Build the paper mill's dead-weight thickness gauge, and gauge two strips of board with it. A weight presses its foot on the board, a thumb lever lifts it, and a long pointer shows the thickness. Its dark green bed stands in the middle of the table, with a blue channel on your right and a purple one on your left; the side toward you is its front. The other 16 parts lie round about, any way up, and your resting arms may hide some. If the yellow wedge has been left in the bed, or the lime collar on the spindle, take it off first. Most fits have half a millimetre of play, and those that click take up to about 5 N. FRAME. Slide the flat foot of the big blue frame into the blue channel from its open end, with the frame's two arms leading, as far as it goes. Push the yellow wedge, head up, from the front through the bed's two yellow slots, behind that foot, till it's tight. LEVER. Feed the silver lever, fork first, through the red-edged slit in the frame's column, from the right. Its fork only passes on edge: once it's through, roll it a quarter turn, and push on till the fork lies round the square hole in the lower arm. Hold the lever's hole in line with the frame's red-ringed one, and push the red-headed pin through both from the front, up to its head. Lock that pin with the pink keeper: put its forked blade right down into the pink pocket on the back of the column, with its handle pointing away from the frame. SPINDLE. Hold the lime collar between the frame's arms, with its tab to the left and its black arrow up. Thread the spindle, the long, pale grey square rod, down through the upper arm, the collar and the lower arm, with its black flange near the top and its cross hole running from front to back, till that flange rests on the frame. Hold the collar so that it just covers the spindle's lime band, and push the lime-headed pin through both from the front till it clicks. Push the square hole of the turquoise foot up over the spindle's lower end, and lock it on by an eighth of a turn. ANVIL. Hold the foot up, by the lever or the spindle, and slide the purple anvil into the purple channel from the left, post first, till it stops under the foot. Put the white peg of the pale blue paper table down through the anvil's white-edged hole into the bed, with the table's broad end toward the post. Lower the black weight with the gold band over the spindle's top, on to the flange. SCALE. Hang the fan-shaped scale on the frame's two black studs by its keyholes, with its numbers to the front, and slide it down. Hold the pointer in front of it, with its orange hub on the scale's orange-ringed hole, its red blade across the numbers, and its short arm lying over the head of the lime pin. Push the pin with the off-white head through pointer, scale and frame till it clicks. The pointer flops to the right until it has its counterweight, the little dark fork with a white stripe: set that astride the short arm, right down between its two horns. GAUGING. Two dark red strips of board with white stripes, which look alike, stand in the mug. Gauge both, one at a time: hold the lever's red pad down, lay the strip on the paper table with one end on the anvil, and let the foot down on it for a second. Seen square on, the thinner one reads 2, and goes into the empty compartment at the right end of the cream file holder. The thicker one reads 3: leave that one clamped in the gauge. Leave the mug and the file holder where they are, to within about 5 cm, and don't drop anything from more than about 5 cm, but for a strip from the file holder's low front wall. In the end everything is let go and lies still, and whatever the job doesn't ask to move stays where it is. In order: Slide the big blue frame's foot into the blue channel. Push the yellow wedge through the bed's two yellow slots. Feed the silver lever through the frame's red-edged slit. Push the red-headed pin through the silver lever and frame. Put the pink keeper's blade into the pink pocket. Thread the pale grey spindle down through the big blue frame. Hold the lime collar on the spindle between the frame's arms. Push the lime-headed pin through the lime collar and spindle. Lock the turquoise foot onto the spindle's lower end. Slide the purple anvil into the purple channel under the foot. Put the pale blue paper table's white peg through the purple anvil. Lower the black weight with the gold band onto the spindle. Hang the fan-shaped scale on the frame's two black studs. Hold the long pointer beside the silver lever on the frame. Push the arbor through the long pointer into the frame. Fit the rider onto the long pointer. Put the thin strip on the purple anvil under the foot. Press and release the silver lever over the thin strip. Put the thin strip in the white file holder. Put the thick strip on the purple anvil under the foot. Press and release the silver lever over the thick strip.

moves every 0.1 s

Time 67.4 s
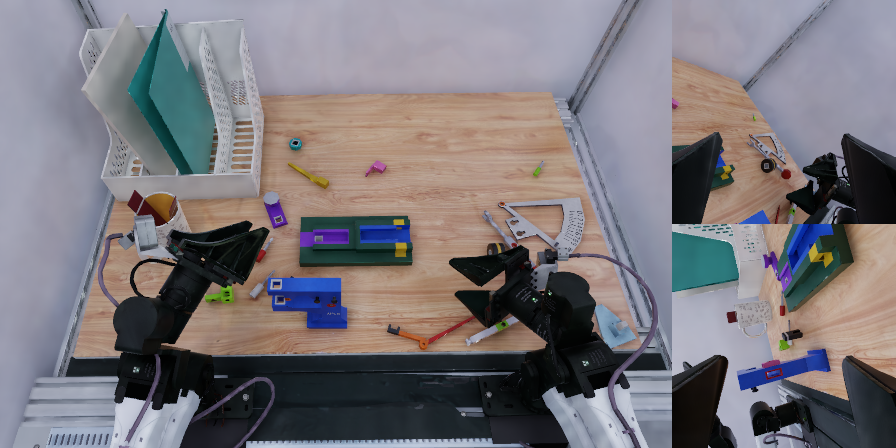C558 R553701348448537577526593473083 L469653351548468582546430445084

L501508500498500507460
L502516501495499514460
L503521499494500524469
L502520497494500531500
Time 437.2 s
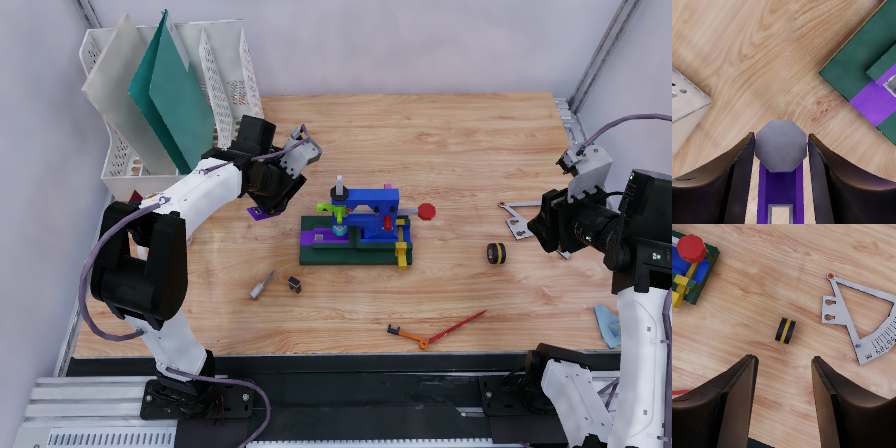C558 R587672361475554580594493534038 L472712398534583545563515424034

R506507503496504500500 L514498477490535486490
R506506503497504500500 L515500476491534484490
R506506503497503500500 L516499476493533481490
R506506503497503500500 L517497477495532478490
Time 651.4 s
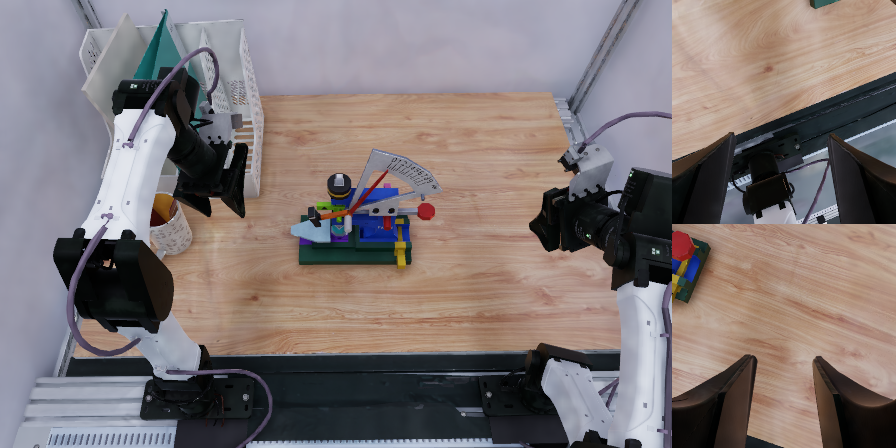C558 R589674362478556580595494531040 L452680371527596512595476481063

L460501503493455529500
L460501506497455528500
L459500507499455528500
L458500509503455528500
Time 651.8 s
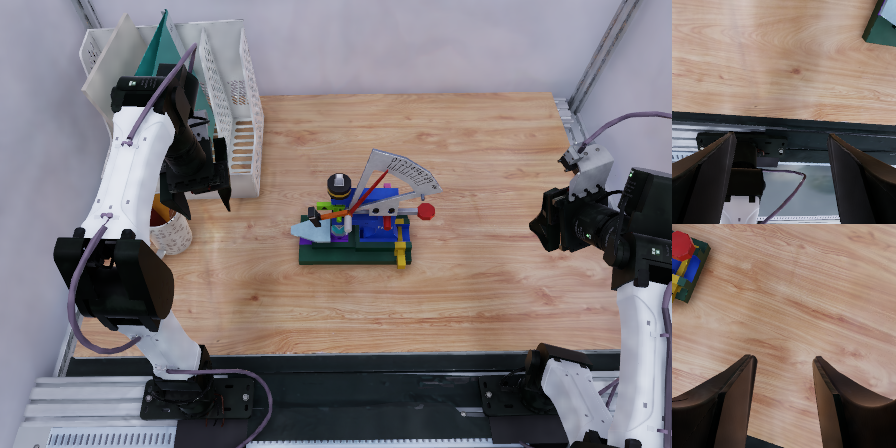C558 R589674362478556580595494531040 L443680372500599514597497522063

L458500511506455528500
L457500513509455528500
L457500514512455528500
L457501517515456528500
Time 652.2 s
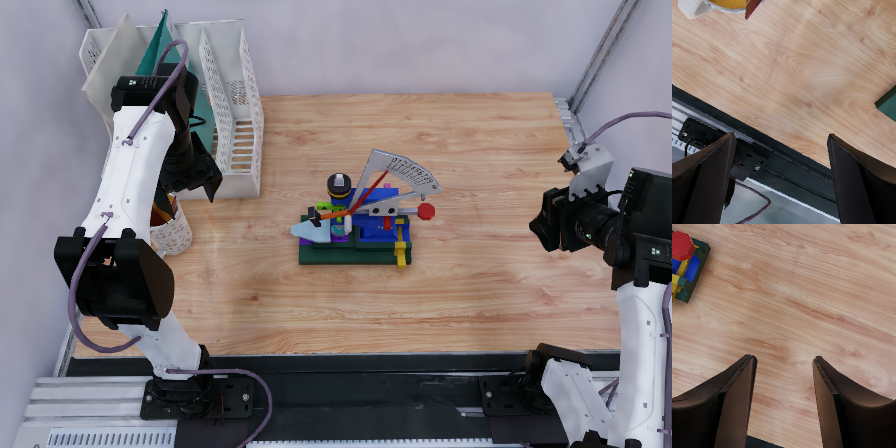C558 R589674362478556580595494531040 L433680375474596514580513559063

L457503518518457529500
L457504519520458529500
L457504521523459529500
L459502522524463528500
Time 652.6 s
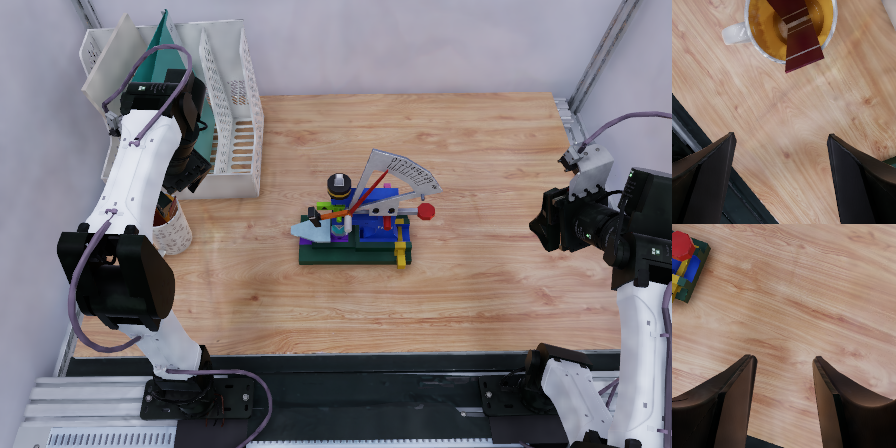C558 R589674362478556580595494531040 L423682379450586514549515586063

L460503522524466527500
L465504521521472525500
L469505520518477522500
L475505516512484519500
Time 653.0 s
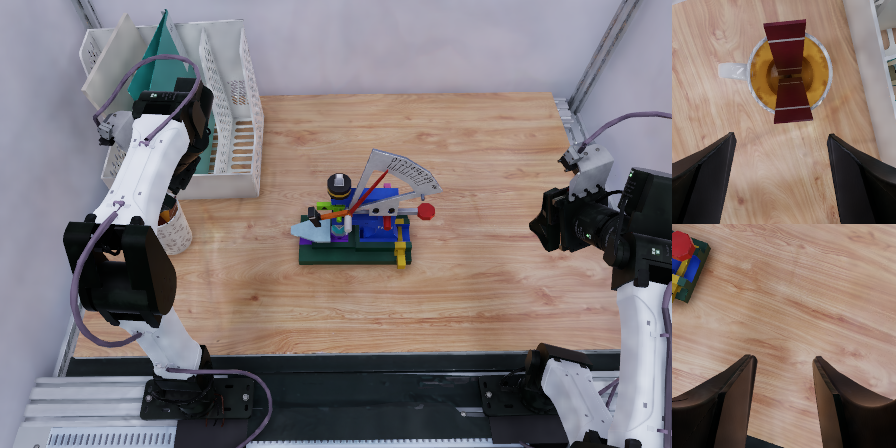C558 R589674362478556580595494531040 L416684385434574513523504597063

L480506513507490516500
L484503507504494513500
L486500503501496511500
L488498500500498510500
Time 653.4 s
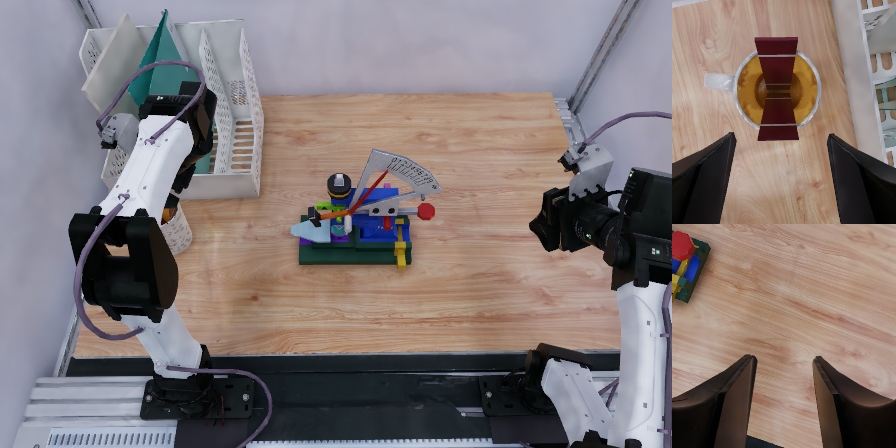C558 R589674362478556580595494531040 L414686387430571512517500599063

L488496499499498510500
L488497499499499510500
L489497499499499510500
L490497498498499509500
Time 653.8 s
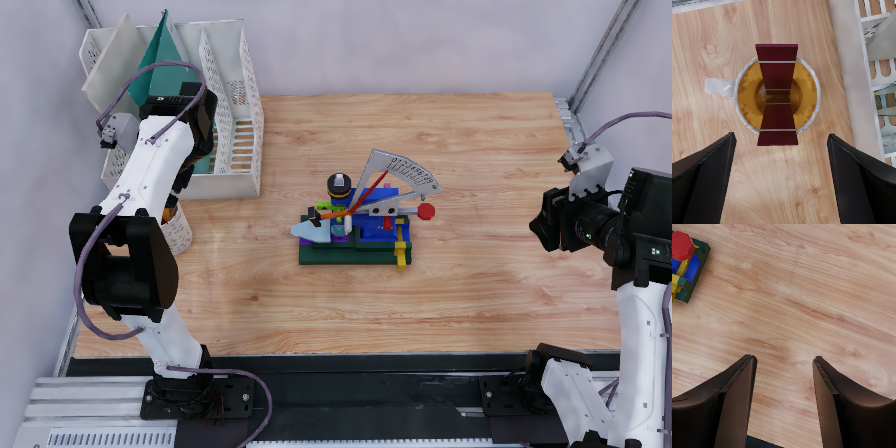C558 R589674362478556580595494531040 L412686387428568512517500599063

L492498499498499507500
L494498499499499505500
L496497499500500503500
L498497499
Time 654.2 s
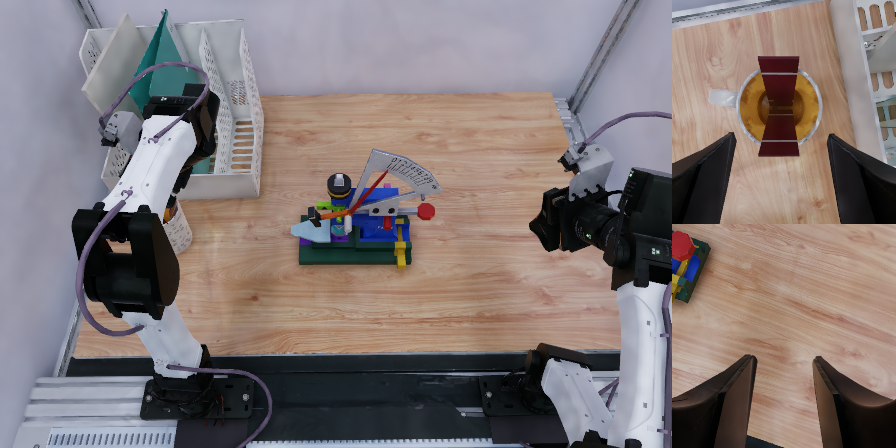C558 R589674362478556580595494531040 L411685388424565511516502599063

L499498499
hold
L501498499
L501498499
L501498499
L501498499
L501498499
L501498499
L501498499
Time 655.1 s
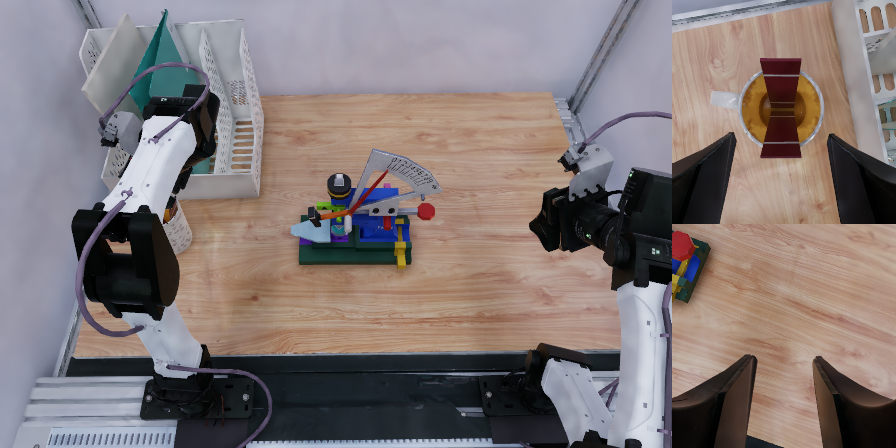C558 R589674362478556580595494531040 L410685387424564511516502599063

hold
hold
hold
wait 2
L502496495491506501500
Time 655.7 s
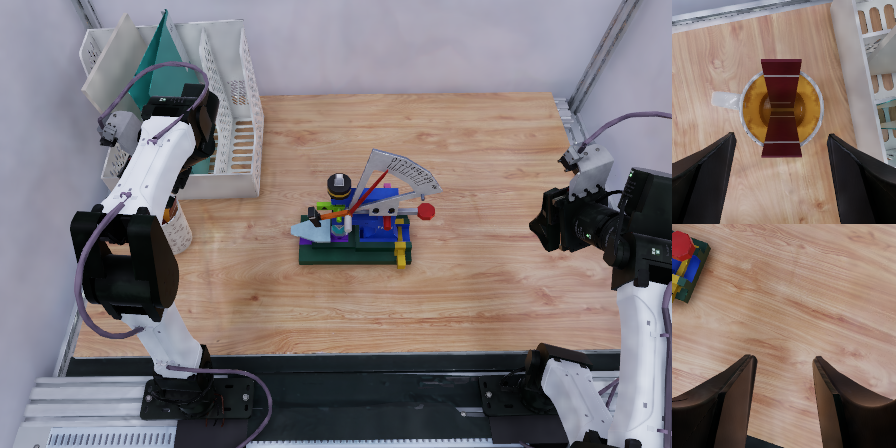C558 R589674362478556580595494531040 L410685387424564511516502599063

L503490490483512502500
L505486487474521504500
L507483487467527504500
L508485487462533505500
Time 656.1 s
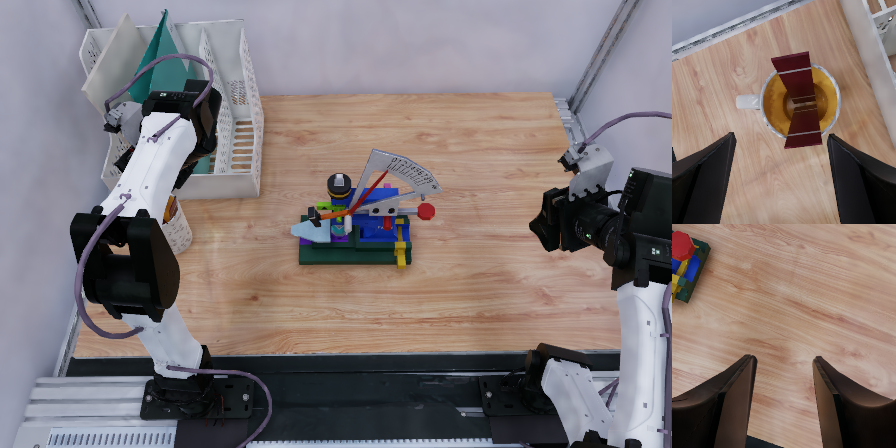C558 R589674362478556580595494531040 L412681384424564512533522592063

L508487486458536506500
L507491487455537506506
L506493489454538507506
L505494492455538507505
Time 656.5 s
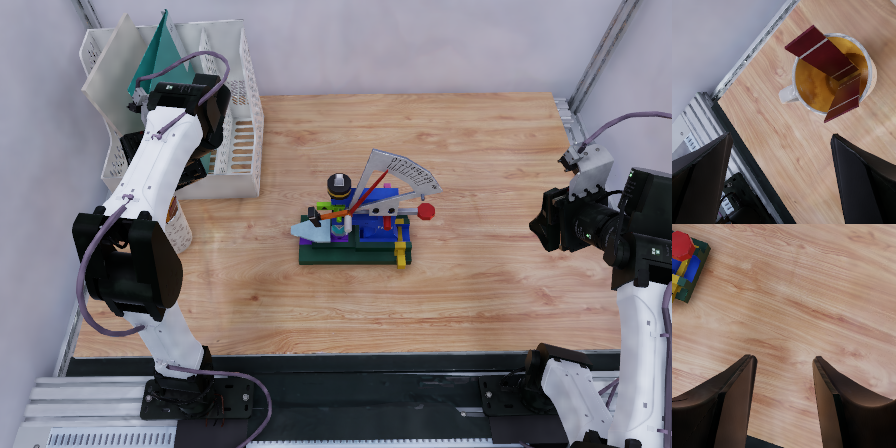C558 R589674362478556580595494531040 L415678381425565514558553562068

L505496493455538507500
L505497496458536506500
L505497499460535506500
L504499501464531505500
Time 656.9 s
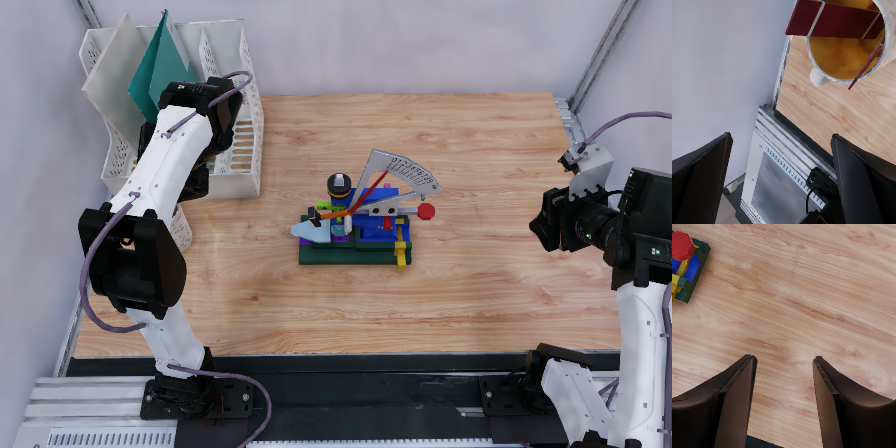C558 R589674362478556580595494531040 L416677378427566515568572516068

L504500502468528505500
L504501503470526504500
L504502504470525504500
L504505504468528505500
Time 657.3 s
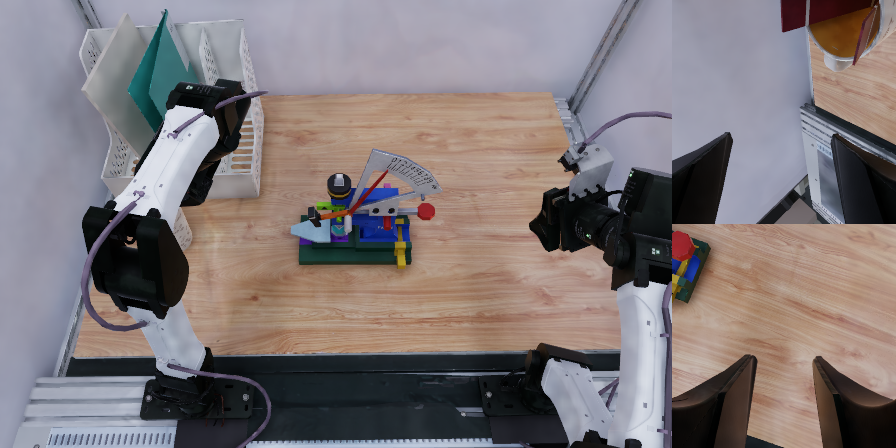C558 R589674362478556580595494531040 L417676378428568516565574480068

L504507505465530506500
L506509507462534506500
L507513508459536507500
L508517510457538507500
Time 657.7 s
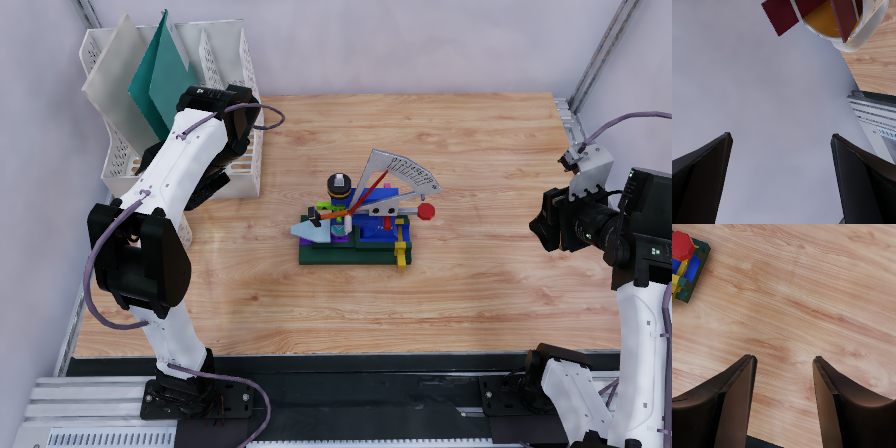C558 R589674362478556580595494531040 L418676378429569517548564440068

L509521512457539507500
L511525514457539507500
L512527516458539507500
L514530516461537506500
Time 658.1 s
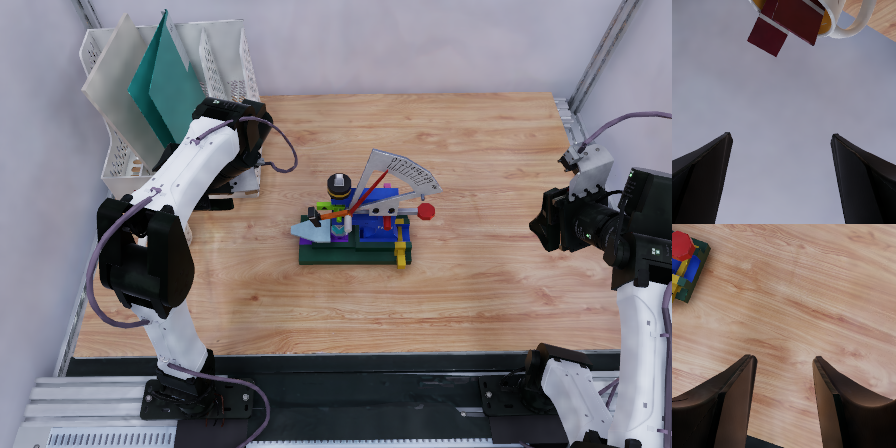C558 R589674362478556580595494531040 L420680380431570516516537408068

L514532515464534506500
L513533513470529505500
L512533512475524504500
L507532510482516502500
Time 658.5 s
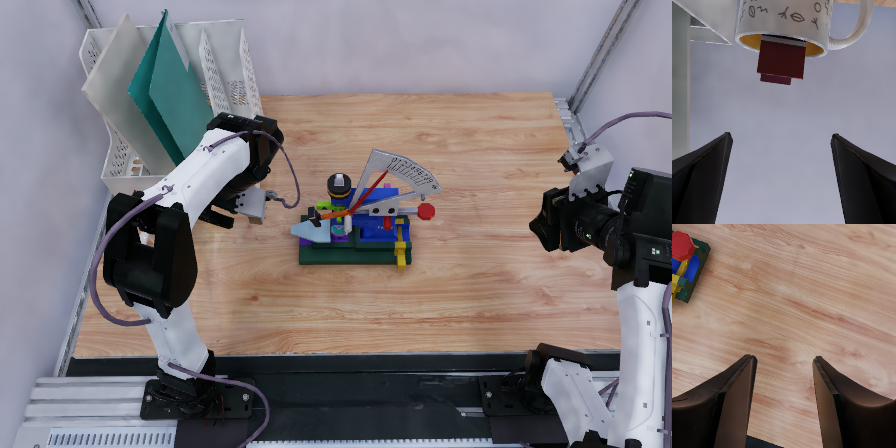C558 R589674362478556580595494531040 L423687382432571516489511401068

L502531509487510501500
L496527505491505500500
L492525502493501500500
L493519501494500500500
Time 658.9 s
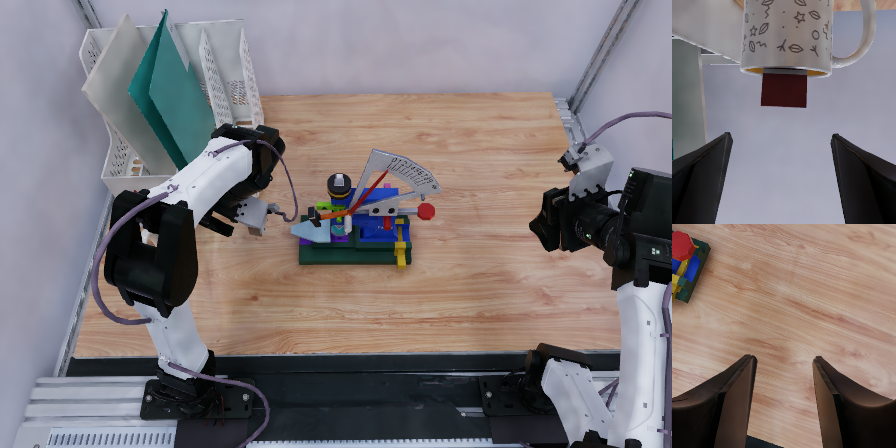C558 R589674362478556580595494531040 L423692383432572516481504402068

L494514501496498500500
L496511501496499500500
L498510501496499500500
L498510500496499500500
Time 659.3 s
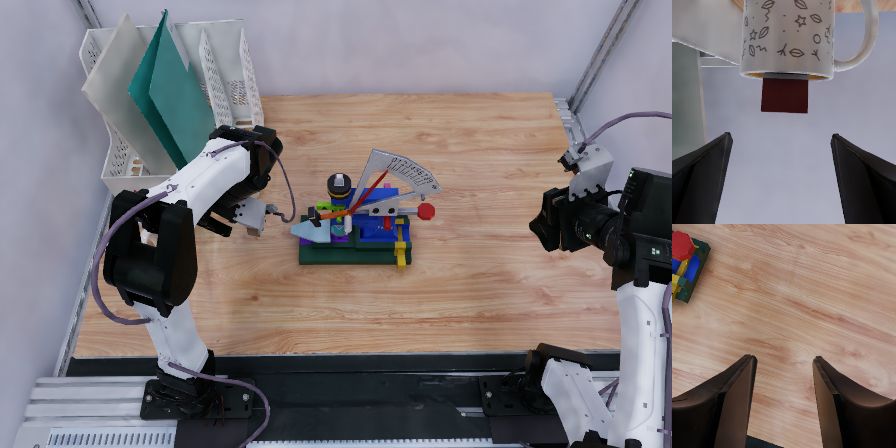C558 R589674362478556580595494531040 L422693383432572516481504402068

L497510499496498500500
L498509499496498500500
L498506499497499500500
L499503499
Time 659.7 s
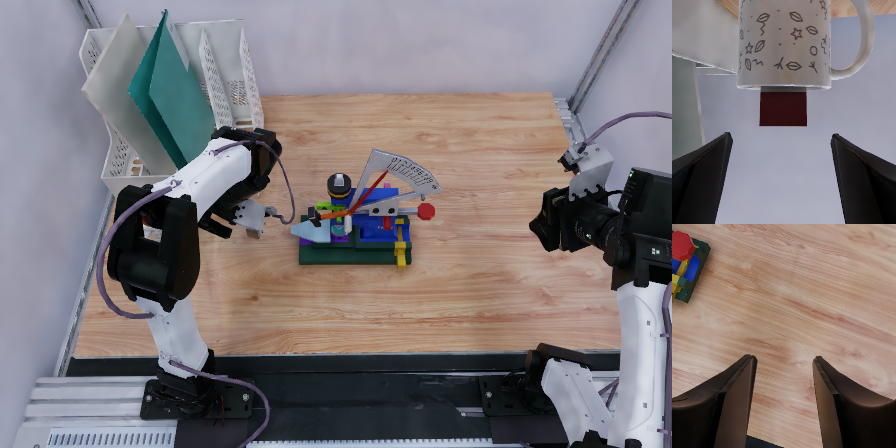C558 R589674362478556580595494531040 L421696383432572513482501402068

hold
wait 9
L496503502501500500500
L493507505502501500500
L490511506
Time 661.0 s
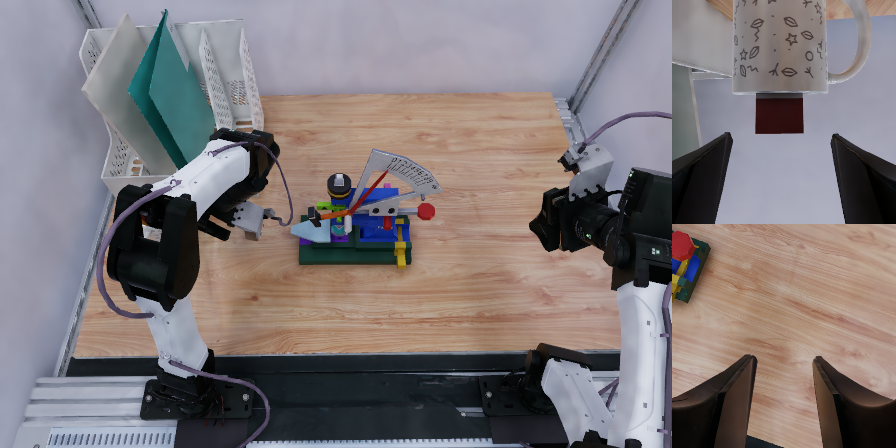C558 R589674362478556580595494531040 L420698383432572511483499402068

L490510508503501499500
L493506509504501499500
L495504509504501499500
L496504508504501499500
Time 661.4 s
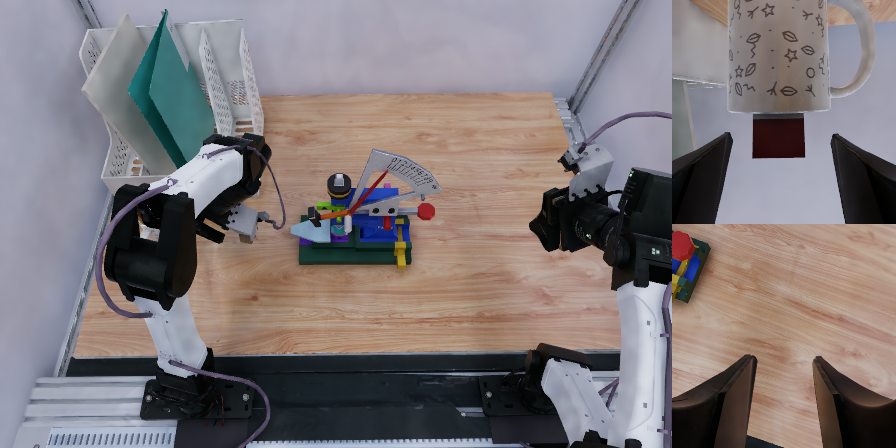C558 R589674362478556580595494531040 L417701383432573511483498402068

L495504506504501500500
L496502505504500500500
L496502504503500500500
L496500504503500500500
